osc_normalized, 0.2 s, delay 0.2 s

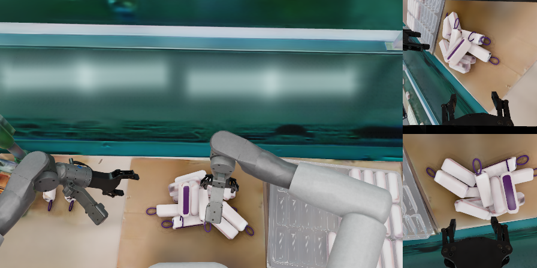R 407 -59 156, 0 0 -100, 12 99 0, 72. L 407 212 161, 13 -67 -73, -42 63 -65, 72. Camera 59 -4 1197, 45 0 -89, 2 -100 1

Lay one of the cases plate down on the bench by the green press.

[-0.083, -0.059, -0.087, 0.035, -0.068, 0.418, -0.46, 0.000, 0.000, 0.000, 0.000, 0.000, 0.000, -1.00]
